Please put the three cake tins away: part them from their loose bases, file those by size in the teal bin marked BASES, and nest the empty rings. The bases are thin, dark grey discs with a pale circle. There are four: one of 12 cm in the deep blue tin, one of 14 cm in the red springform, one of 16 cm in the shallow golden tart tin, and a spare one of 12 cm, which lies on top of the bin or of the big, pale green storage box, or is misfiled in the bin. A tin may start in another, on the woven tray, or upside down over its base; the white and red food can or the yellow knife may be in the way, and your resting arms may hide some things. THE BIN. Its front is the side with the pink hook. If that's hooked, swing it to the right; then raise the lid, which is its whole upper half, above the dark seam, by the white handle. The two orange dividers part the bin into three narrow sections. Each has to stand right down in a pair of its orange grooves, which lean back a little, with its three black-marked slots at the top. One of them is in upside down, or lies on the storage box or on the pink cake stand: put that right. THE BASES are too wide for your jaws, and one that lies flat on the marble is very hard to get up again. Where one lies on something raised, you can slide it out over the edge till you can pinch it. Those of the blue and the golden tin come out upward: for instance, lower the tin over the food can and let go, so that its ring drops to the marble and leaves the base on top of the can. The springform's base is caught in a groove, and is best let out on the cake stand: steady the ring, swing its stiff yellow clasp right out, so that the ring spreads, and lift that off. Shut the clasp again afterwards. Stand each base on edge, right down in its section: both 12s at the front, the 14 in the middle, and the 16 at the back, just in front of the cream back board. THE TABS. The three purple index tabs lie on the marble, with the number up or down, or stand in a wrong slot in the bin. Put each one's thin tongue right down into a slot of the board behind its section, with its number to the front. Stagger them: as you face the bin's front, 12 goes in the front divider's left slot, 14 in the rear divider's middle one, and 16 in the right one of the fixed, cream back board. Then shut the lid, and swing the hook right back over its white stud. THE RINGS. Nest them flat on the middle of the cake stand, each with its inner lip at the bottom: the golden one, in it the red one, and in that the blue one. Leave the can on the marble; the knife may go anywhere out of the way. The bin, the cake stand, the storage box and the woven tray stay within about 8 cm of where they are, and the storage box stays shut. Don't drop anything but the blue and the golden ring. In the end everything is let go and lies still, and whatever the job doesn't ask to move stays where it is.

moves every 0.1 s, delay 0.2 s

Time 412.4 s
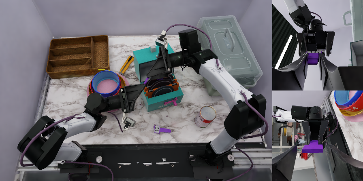C561 R510661353403522489516591537062 L507667343597479508516591538020

hold
hold
R500499501500500500460
R500499501500500500460
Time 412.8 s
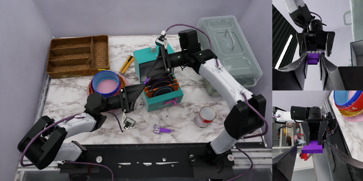C561 R510661354403522489517591537062 L507667343597479508516591538020

R500499500500500500460
R500500500500500501463
R500500500500500501463
R500500500500500500463
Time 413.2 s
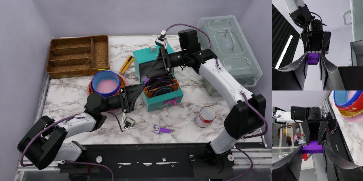C561 R510661354403522489517591537037 L507667343597479509516591538020

L501501500500500501520
L501501501500500501520
L501501501500500501519
L500500500
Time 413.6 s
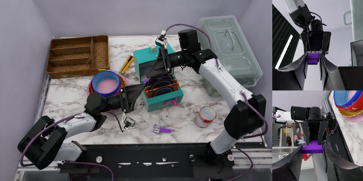C561 R510661354403522489517591537037 L507667343597479509516591538028

hold
hold
hold
hold
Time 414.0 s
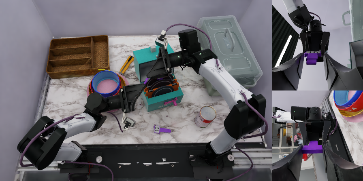C561 R510661354403522489517591537037 L507667343598480509515591538038

hold
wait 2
R510496501501501499490 L491499497501502499500
R520492503502502499490 L481500493501504499500
R528492512503509494490 L470505493499503499500
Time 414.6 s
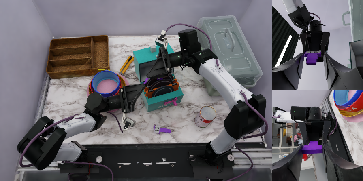C561 R510661354403522489517591537037 L507668343598480508515591538038

R532494520503516490490 L465510491497503500500
R531497531504521483490 L466512495490499500500
R527498539505523477490 L468513499484496500500
R529498542507523473490 L473502504478493499500
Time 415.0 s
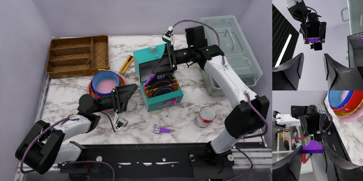C561 R516659358404527498524590537037 L497670344598481510514592538038

R533509544507524470490 L478497510473491499500
R546526540504526465490 L479500514466489499500
R556533536504527460490 L477506518460487499500
R562532531505525458490 L470513520454482497500
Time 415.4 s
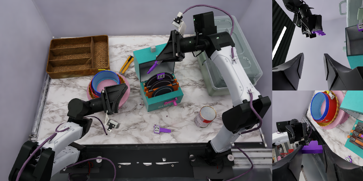C561 R522655371413545522550578539037 L488666343596481519513595529038

R565530527506522456490 L465519518449480496500
R560530524505518459490 L462522515446477493500
R556531523504515461490 L460523512444475491500
R542531522503511467490 L460524510444474489500
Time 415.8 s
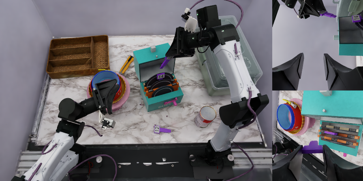C561 R536661380441568542580552528037 L479663345592486538515599502038

R530529520503507471490 L459526508445473487500
R511526520504502473490 L459527506447472486500
R493524519504497474490 L459525503449471484500
R485523515504495477490 L460522501452470483500
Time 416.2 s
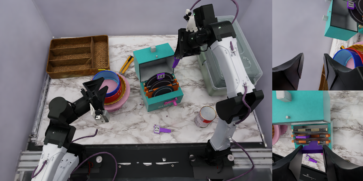C561 R546669387467581549594526520037 L467663346579498561528590466038

R486525511504495481490 L461519499454468482500
R496523506503497485490 L462519499456467482500
R502519507505499488490 L462520498457466481500
R504519506505500492490 L461519497459464481500
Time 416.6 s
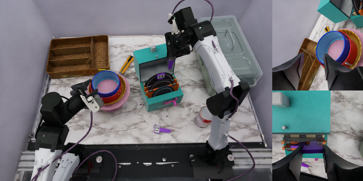C561 R539677390479585548596509527037 L456666346561517578552566446038

R503520505505500495490 L461518495462462481500
R505518499504500496490 L462516494465461482500
R506510496505500498490 L461515494467460482500
R506497498507500499490 L459514493470458483500
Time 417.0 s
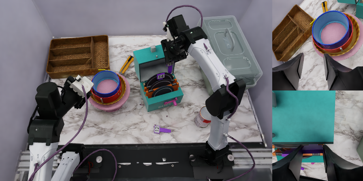C561 R539688391485588545596502528037 L445669345537539584578536449038

R504489500508500499490 L459513493473457484500
R503487502507500499490 L460514492476457485500
R504489501506501499490 L459513492479457487500
R504490500505501498490 L459512494482459489500
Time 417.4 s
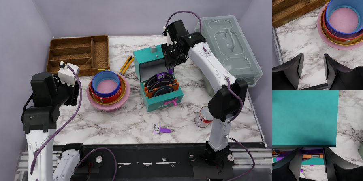C561 R540692390485588545596502528037 L433673344512559580596512477038

R505491499505501498490 L461511495486462491500
R504490499504500498490 L469508497490470493500
R503492499503500499490 L476506499494478495500
R502495501 L486500500498486497500
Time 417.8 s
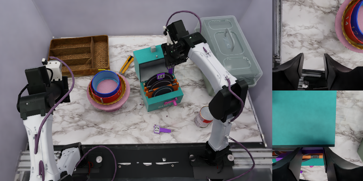C561 R540691390486587547596500528037 L421677342490574566599501513038

L492497503500492499500
R500502501 L496496504501496499500
R499502501 L497495505501497500500
R499502501 L498495505
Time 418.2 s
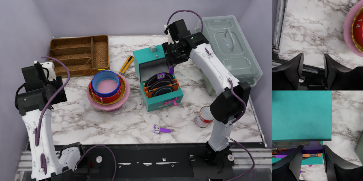C561 R541689390486586550596499528037 L417679340484577561597499526038

R499502501 L498495506
R499502501 L498496505
R499502501 L499498504
L499499502
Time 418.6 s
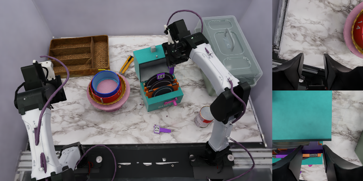C561 R541689390487586550596499528037 L416678341483577561596499528038

L500499502
L500499502
L500499502
L500499502
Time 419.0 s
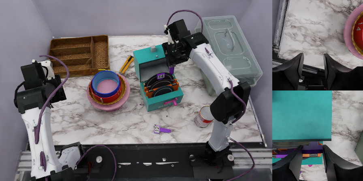C561 R541689390487586550596499528037 L416678341482578561596499530038

L500499502
L500499502
L500499502
hold
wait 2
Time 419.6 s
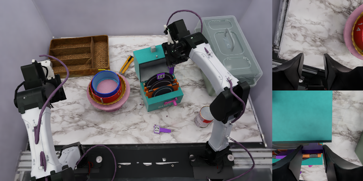C561 R541689390487586549596499528037 L416678341482577561596499530038

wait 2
R499501500
R499502500501500501490
R499503500
R499505499
R500507497
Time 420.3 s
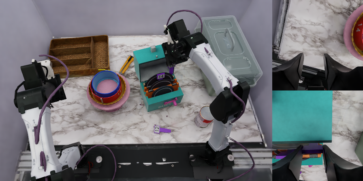C561 R541689390487586550596499528037 L416678342482577561596499530038

R501509494499500501490
R501505495
R500500496
R500497497
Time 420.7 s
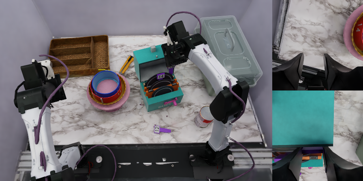C561 R540692390487586549596499528037 L416678342482577561596499529038

R500496497
R501497496
R501497496
R501496496
